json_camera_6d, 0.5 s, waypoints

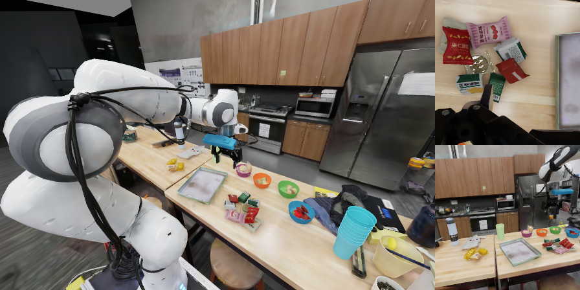R 40 98 716, 0 91 41, -85 -22 48, 88. Camera 701, -5 -90 -44
{"arm": {"position": [0.040, 0.098, 0.716], "rotation": [-0.528, 0.353, -0.773, -0.850, -0.216, 0.481], "gripper": 0.088}}

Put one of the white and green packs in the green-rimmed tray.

{"arm": {"position": [0.066, 0.108, 0.706], "rotation": [-0.534, 0.394, -0.749, -0.844, -0.195, 0.499], "gripper": 0.088}}
